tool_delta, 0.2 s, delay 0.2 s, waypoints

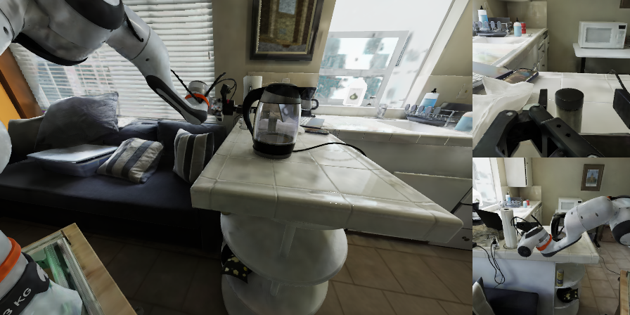R 106 101 758, 100 6 -7, -7 -1 -100, 69. Camera 228, 1 43 90, 100 -3 0

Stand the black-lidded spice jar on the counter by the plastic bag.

R499499501501500500499
